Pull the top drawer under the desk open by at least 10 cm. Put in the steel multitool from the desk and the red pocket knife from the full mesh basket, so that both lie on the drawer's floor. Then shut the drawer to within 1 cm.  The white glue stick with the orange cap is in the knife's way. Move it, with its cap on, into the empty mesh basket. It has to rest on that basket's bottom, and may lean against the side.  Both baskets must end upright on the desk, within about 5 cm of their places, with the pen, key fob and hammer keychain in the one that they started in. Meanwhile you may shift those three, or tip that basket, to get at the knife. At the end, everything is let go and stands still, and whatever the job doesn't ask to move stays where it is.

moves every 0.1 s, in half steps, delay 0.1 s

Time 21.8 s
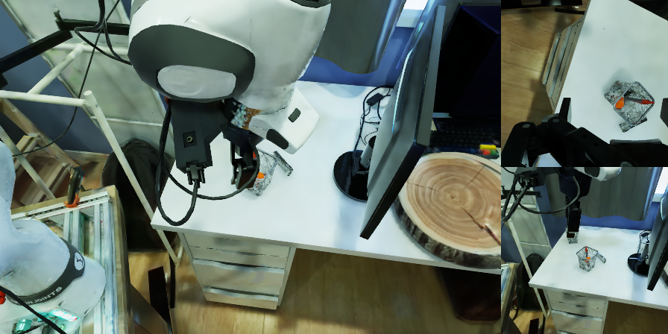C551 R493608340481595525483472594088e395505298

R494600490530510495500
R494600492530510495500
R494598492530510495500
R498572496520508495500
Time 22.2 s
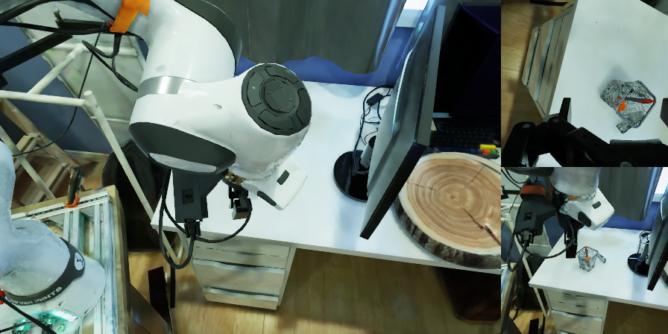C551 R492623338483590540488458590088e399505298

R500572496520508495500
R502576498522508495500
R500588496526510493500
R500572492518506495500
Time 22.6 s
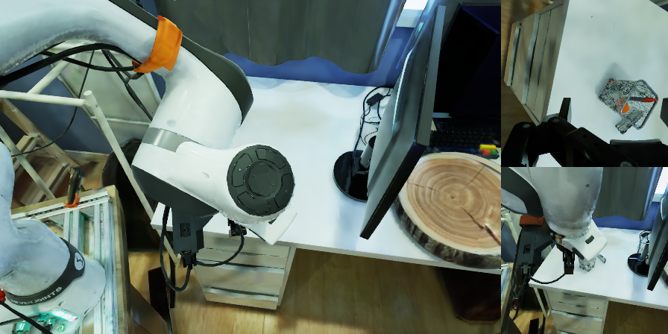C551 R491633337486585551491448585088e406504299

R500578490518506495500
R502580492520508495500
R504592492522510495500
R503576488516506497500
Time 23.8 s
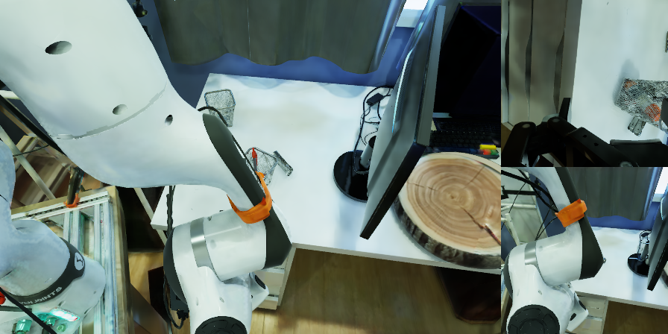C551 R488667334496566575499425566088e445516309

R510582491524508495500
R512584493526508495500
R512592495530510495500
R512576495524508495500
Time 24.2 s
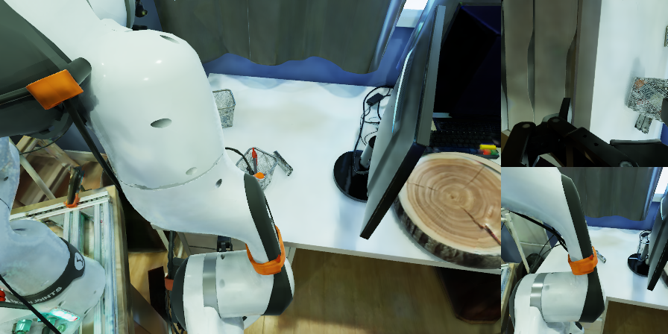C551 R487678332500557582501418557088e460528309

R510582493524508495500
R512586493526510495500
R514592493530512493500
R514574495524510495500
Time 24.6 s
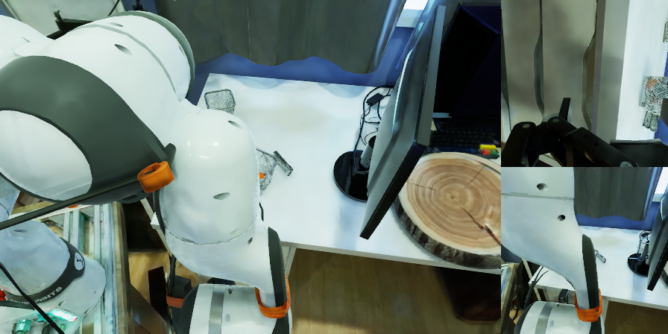C551 R486689331503549587502413548088e472542305

R510580493526510493500
R512578493526510493500
R514576495526512493500
R514572493524512493500
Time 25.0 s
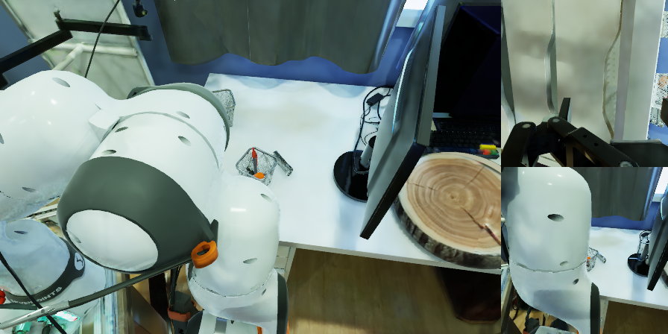C551 R486700330507539592504408539088e480558298

R514550495518510495500
R514542497516508495500
R516532499514506495500
R516526499514506495500
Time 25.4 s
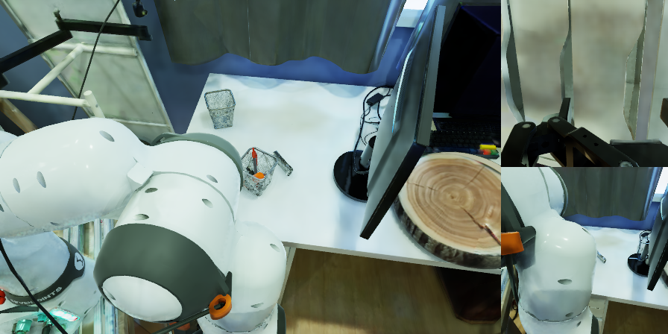C551 R485709329510532594505405532088e483571293

R514524499512506495500
R512520497512506495500
R510518496512506495500
R510516496512506495500
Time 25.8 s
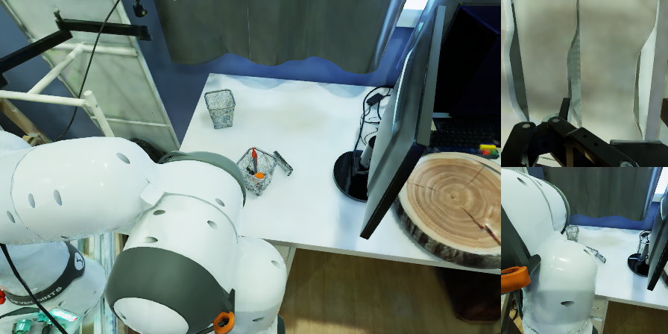C551 R486713329511528595505404528088e484578291

R510516496512506495500
R508512498510506494500
R508504498508504494500
R508498498506504494500
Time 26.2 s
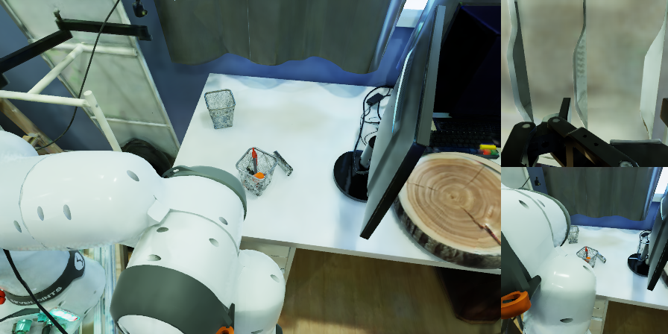C551 R486716328513526596505403525088e484582289

R510494500506504494500
R510492500506504496500
R510492500506504496500
R508494498504502496500
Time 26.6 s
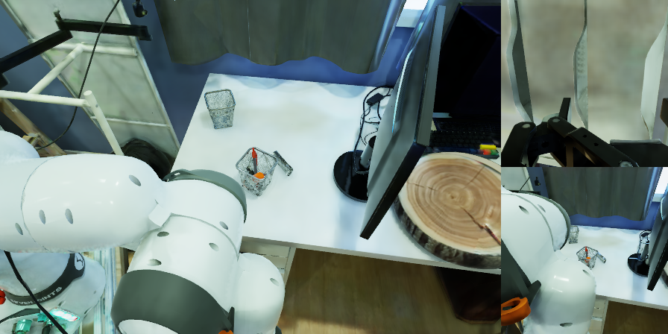C551 R486716328513524596504403524088e484583288

R504496498
hold
hold
hold
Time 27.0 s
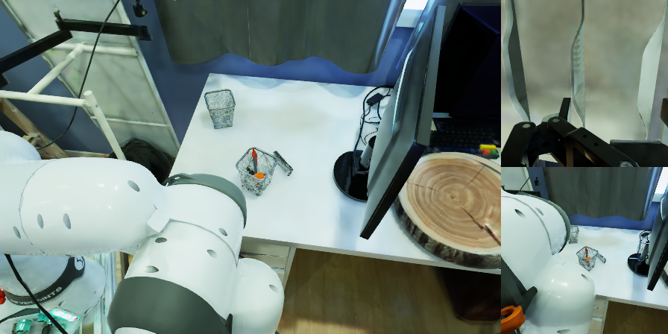C551 R487716328515523596503403523088e483583287

hold
hold
hold
hold
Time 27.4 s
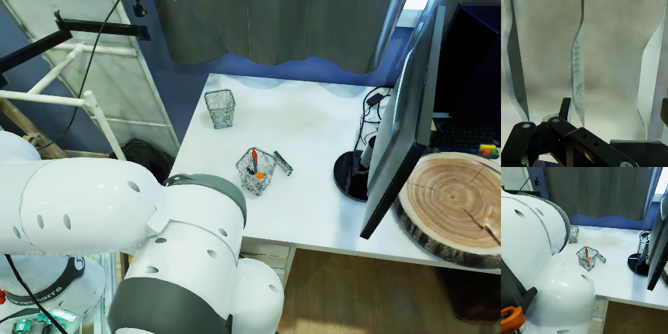C551 R487716328515523596503403522088e483584287

hold
R507502522
R514506545
R525508571
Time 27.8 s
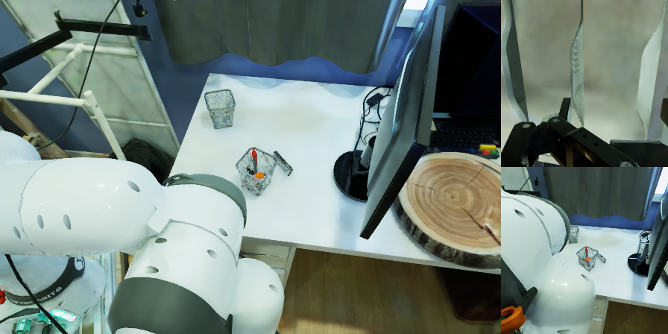C551 R487715329515522596502402522088e483584287

R530514588
R525518569494500504500
R525522565492500504500
R527522563492502506500
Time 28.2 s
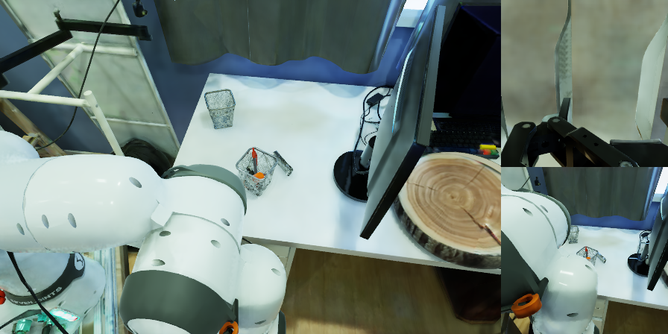C551 R490715341514519597500402519088e484584290

R525522553492504506500
R520522547492504508500
R514522537492504508500
R511522531492504508500
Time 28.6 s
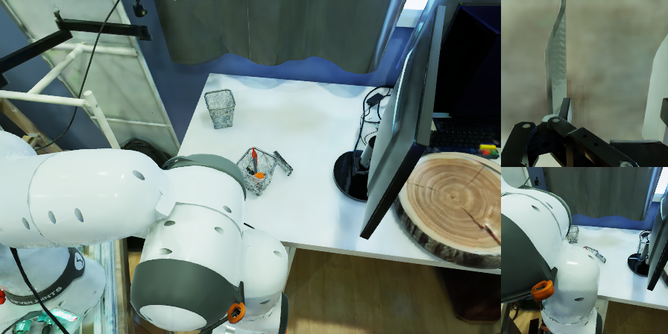C551 R493716349513519597499402520088e485584294

R511526525494504506500
R509532524494504506500
R507538522496502506500
R505544516494502506500
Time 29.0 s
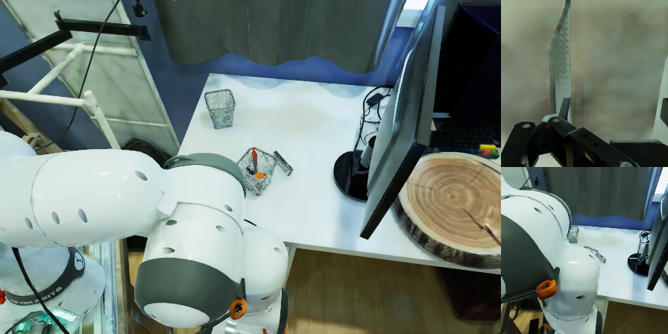C551 R494718351514520597500402520088e485585295

R504544500494502506500
R503540486494504508500
R500540466488500507500
R499540448484498507500
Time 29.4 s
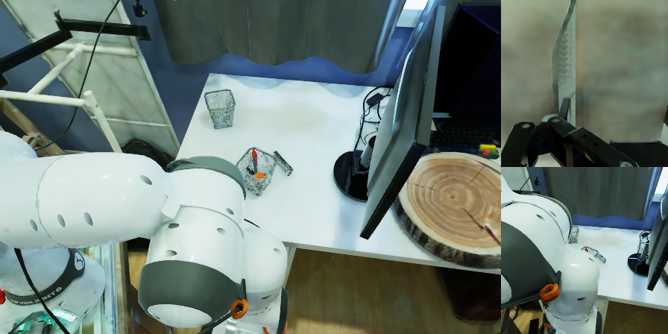C551 R494719352514519597500402519088e485587295

R494540424476494509500
R491540401468490508500
R490540385456484508500
R488540377445480509500
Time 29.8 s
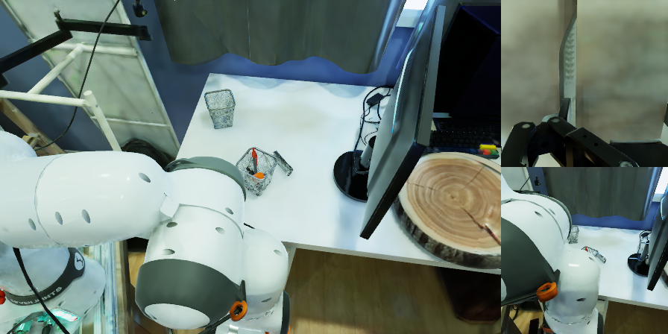C551 R493719347510522597499402522088e485585295

R490538375437476509500
R490536377434476507500
R492534377432476505500
R492534377432476503500
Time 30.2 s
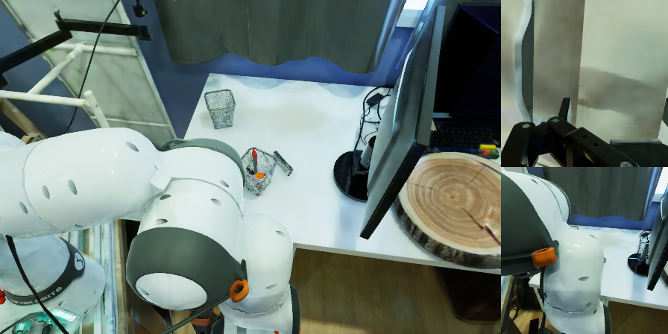C551 R491719333499539592495408539088e484577298

R492532373432476501500
R492530369432476499500
R493528367432478495500
R494528370432478493500
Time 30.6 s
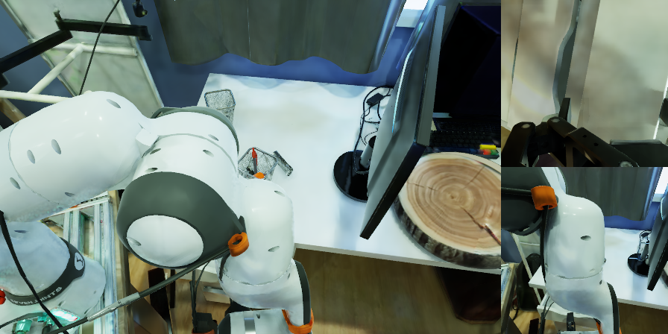C551 R491718320488558580487419557088e483568305

R495528394444484493500
R497528402448484491500
R497528408452486492500
R496528410454486492500
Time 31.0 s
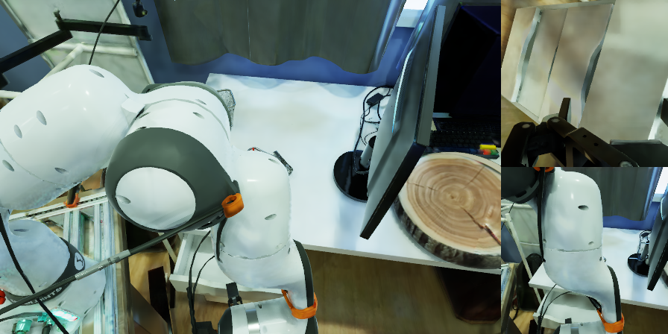C551 R490718310484572567479431569088e481562311

R496528414458486492500
R496530424464490492500
R497530430466490492500
R497530434468492494500
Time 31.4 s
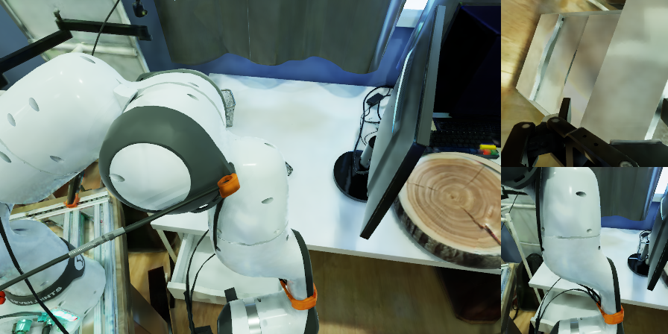C551 R490717304483578560474438574088e480559313

R497530434468492494500
R497530434466492494500
R497530434466490494500
R497530436468490494500
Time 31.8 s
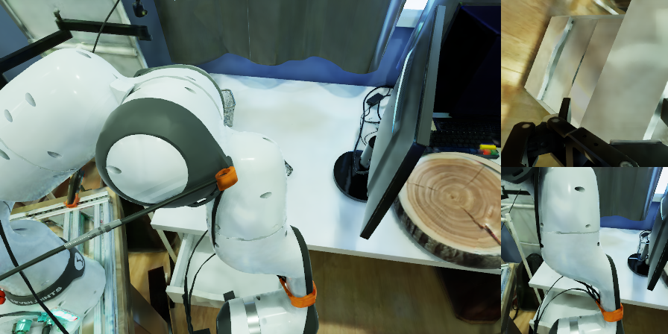C551 R490717301483581555471442576088e479558314

R497532442470492495500
R497532448474494497500
R496532450476496497500
R496532452476498497500
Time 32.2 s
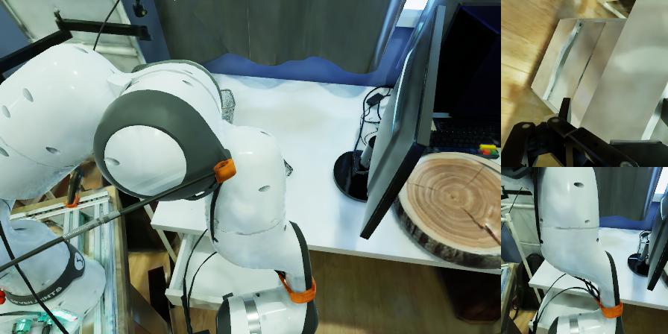C551 R490716299482583552468445577088e479557315

R496532452476498497500
R496534454476498497500
R496534454478498497500
R496534456478498497500
R496534456478498497500
R498510456474492497500
R500488456472488495500
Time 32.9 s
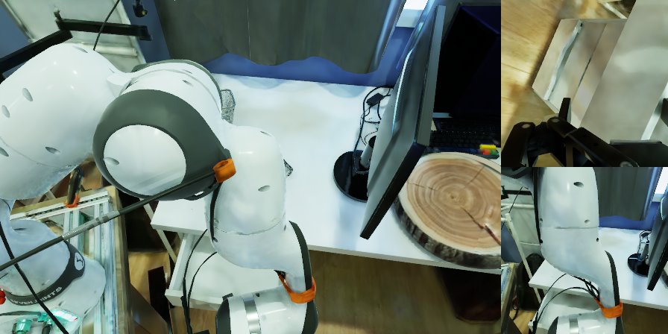C551 R490716299483584552468445578088e479557316

R500462458470484493500
R502436466472482493500
R503408488476480493500
R503386514482478493500
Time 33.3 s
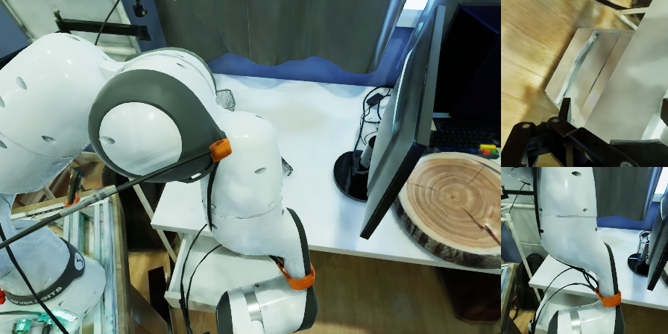C551 R490714294480589542460454579088e476553320

R502368546484472495488
R500356572486468497488
R498348588486464497484
R497346596486462497492
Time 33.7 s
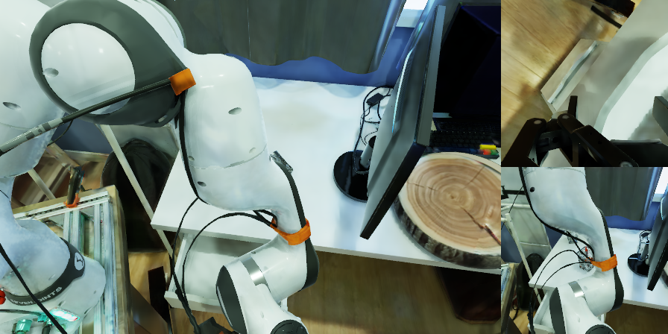C551 R492701298474591533448458574075e469542325

R495348598486462495486
R493350598488464495492
R495358604490464494486
R497364610494464496491
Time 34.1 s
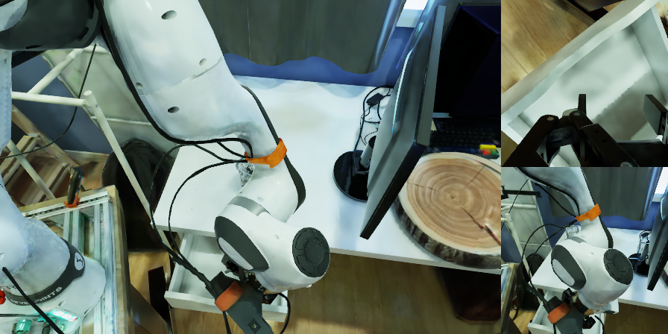C551 R493679312466592517430463561058e450525330

R500378620496462498488
R502390626496460500494
R508412619496462500495
R515430611494464500500
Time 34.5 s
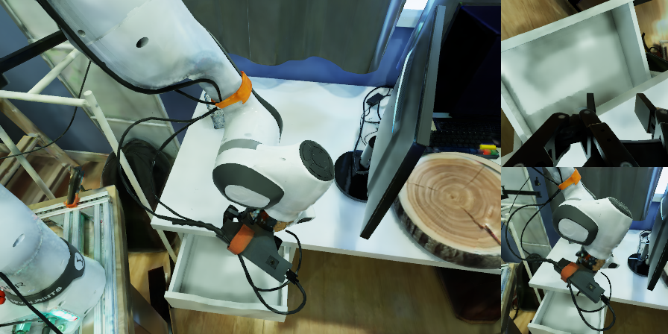C551 R494664326464593506418466546045e437515327

R515448593494470502500
R520462591494472502493
R524470591492472502493
R526476589492472502495
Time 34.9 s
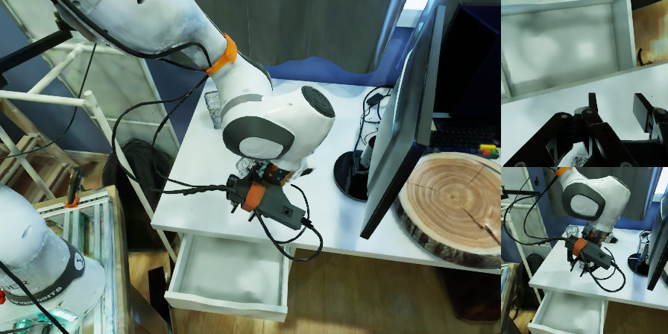C551 R496655342464593496410466527039e433514329

R529484594490470502500
R531490596490470502500
R533494598488468501500
R535494598490466502500
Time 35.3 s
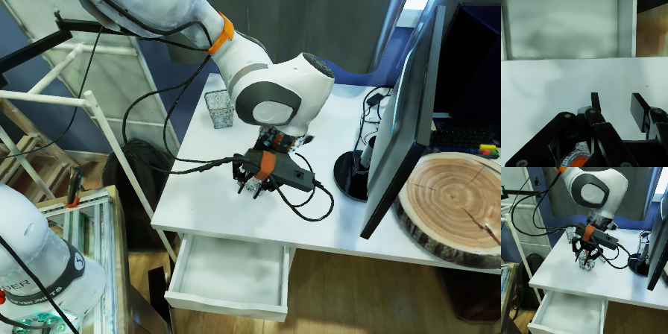C551 R500652355465593487407466514036e434517335

R535494600490466502500
R535494600490466502500
R537492600490464504500
R535494596492466504500
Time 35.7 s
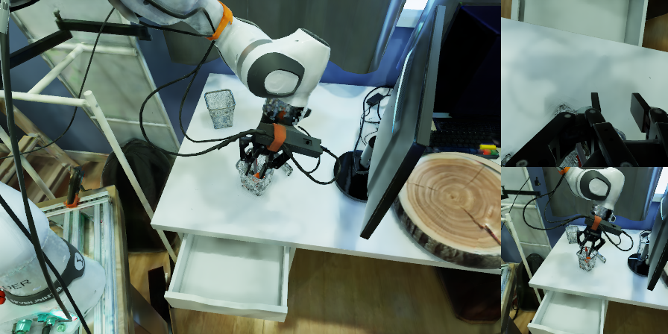C551 R504651369467592477406466499036e436522343

R532494588492468502500
R528496575494474502500
R519508557496482502500
R514518541498488502500
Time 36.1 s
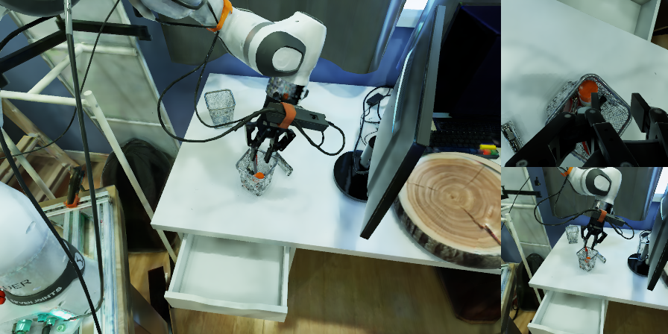C551 R508651380471590469407465486036e438528350

R509522528498492502500
R507522524498494502500
R505518524
R503516524
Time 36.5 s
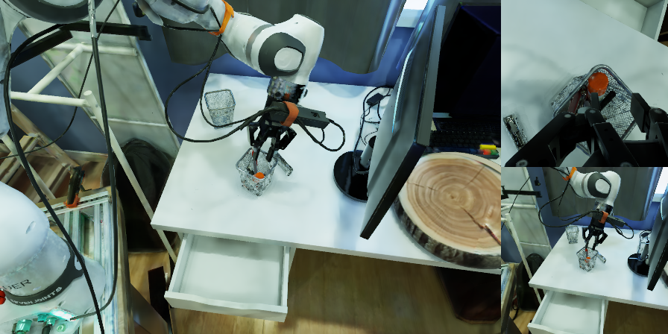C551 R509654382472590466408465483036e439532354

R503514524502496502500
R501514524
R501510522
R501506520
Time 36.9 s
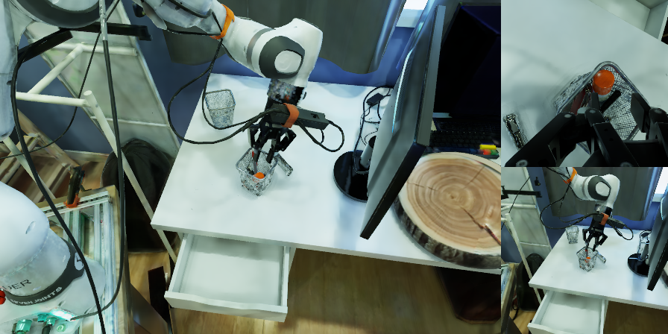C551 R509657383472589465408464482036e440534355

R501502520
R501498520
R499498518
R499498512
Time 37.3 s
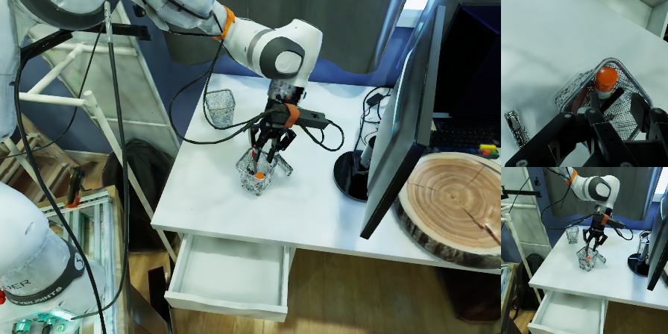C551 R510658384472589465409464481036e440535356

R498500506
R496500504
R496502502
R496502502
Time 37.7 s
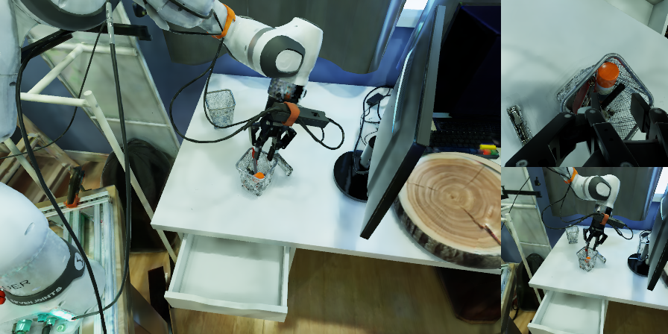C551 R510657385472590466409464481036e441535356

hold
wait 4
R496512494
R495526488
R491538484
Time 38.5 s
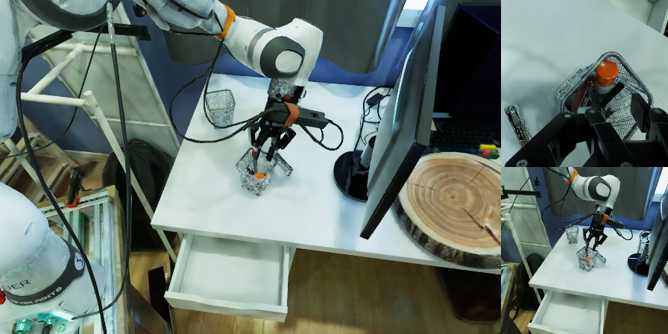C551 R510658386472590466409464481036e441535356

R489546479
R493540484
R495536486502500494493
R497530488504500494493
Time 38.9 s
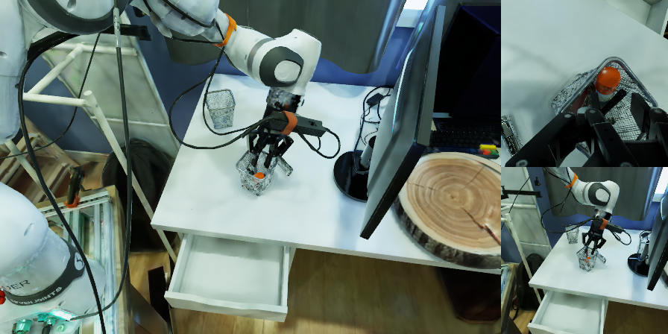C551 R508663383470588464409462482035e442537357

R496524492504500494500
R496522490504500494500
R496520490504500494500
R499518486504500496500
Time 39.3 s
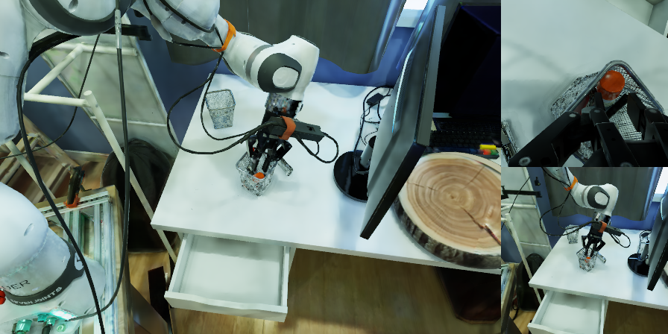C551 R507666382470589464409462482029e442538357

R501516486504500496500
R503512484504500496500
R503510484504500494500
R503510488504498494500
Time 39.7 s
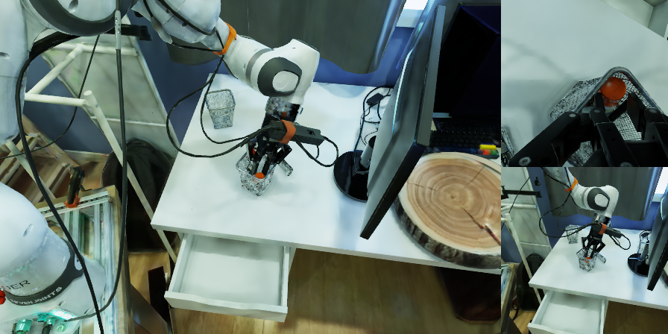C551 R507667380470588464409462482029e442538357

R500508492504498494500
R500506494504498494500
R500504494504500494500
R500504494504500494500
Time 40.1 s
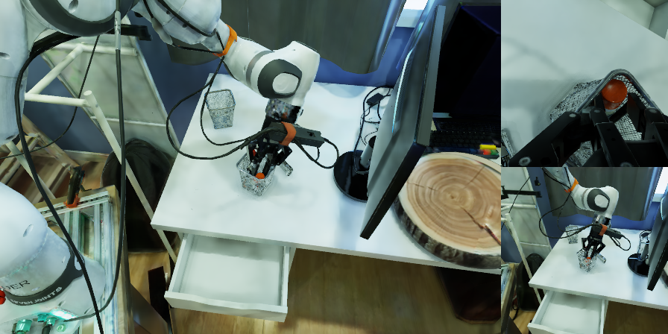C551 R508667379470588464409462482029e442538357

R500504496504500494500
R498502496
R496496498
R496494498
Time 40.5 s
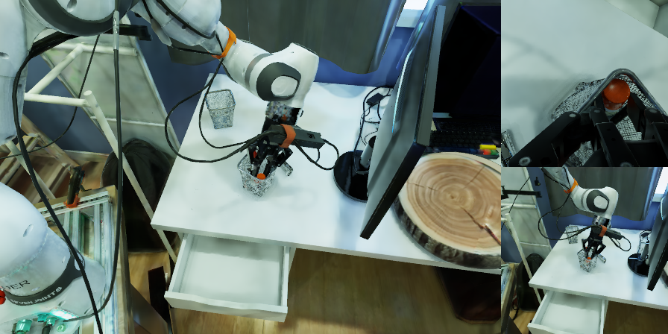C551 R508668379472589466409464482029e442537357

R496494500
R498496500
hold
hold
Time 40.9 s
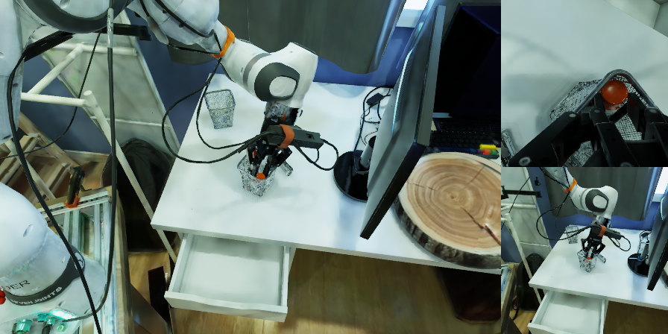C551 R508668379472590467408465481029e442536356

hold
hold
R502500500498498500471
R502500500498498500471
R502500500498498500475
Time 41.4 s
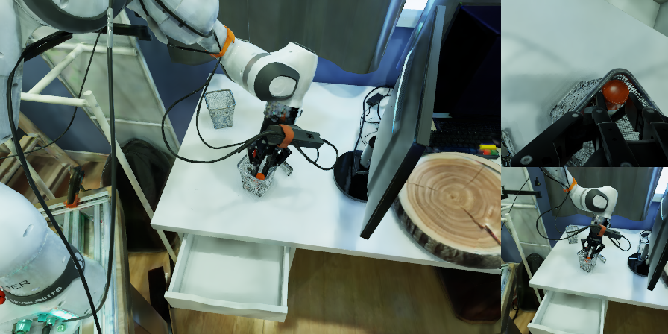C551 R507668379472590467408465481025e442536356

R502500500498498500476
R502500500498500500476
R502500498498500500476
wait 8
R500492500496500498490
R500482500492500494490
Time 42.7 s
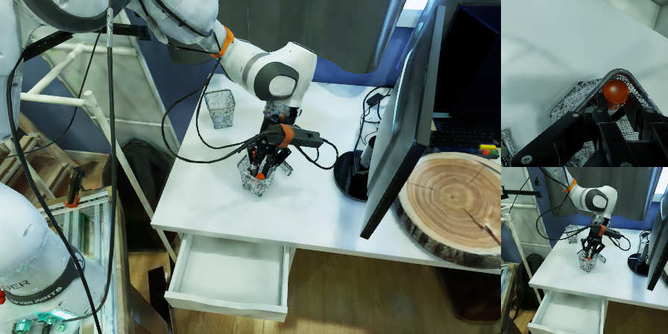C551 R508668379472590466408465481025e441536356

R500472500491502490490
R498464502489502487490
R496458502489502487490
R496452500491502488490
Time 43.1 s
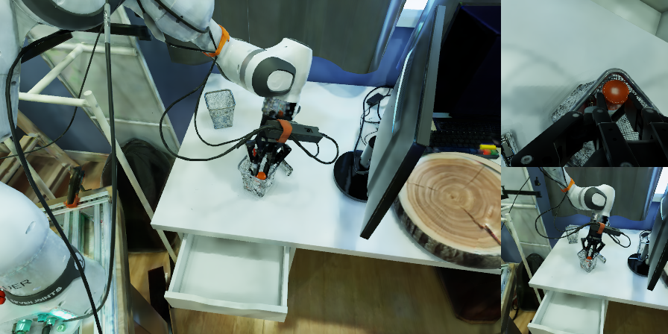C551 R508666379476589462407467481025e440536357

R498444496494502492490
R500438490498504496490
R505432484
R505430482
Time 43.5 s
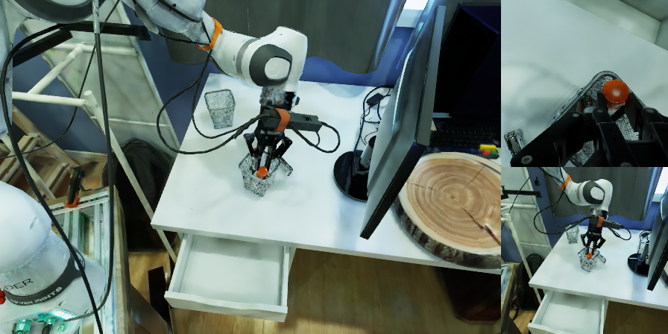C551 R510660379481589458406471482025e437533356

R503426484
R501424488
R496406494
R494388498
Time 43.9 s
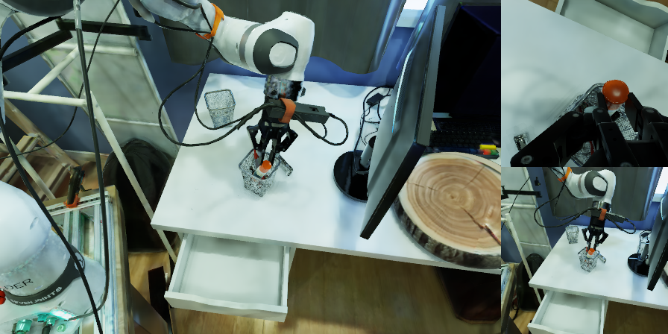C551 R512651376481589458405472483025e436529352

R489388511500514498490
R485396521500526496490
R480418535498540496490
R478440545496548496490
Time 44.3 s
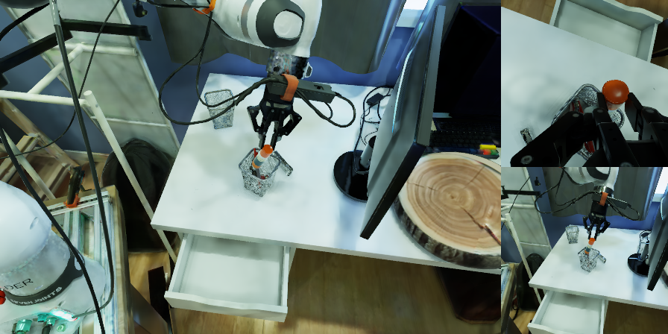C551 R511636378479589458404473490025e434525348

R477464555496554496490
R479480559494556498490
R483494563494556498490
R487504565492556500490
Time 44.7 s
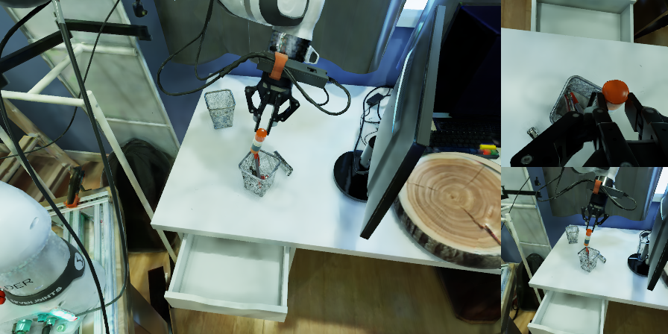C551 R508629384472588462404476515025e435525348

R489508566492558500490
R491506566492558500490
R493506566494558500490
R493502566494558500490
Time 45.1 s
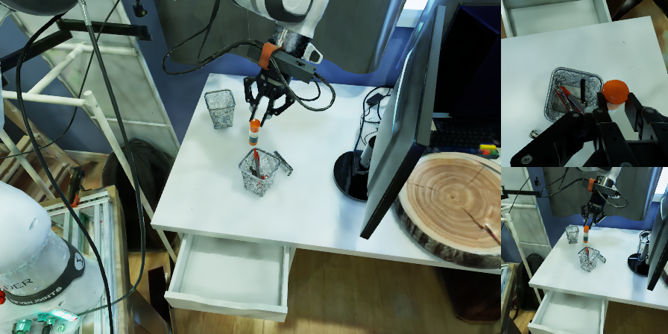C551 R506629392464587466411479542025e437529352

R493502568494558500490
R493500568494558500490
R491502568494558500490
R491502568492558500490
